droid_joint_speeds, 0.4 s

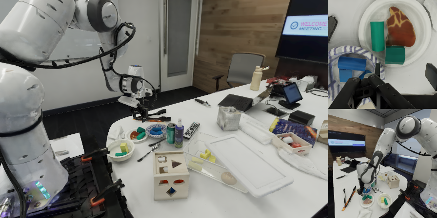R joints 29 47 7 -109 -10 155 17, 485 369 109, -1 1 -100, -42 91 1, 69. Camera 138 -520 655, 46 77 -45, 86 -51 0

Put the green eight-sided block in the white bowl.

[0.01, 0.00, -0.01, 0.00, 0.01, 0.00, 0.01, 0.22]
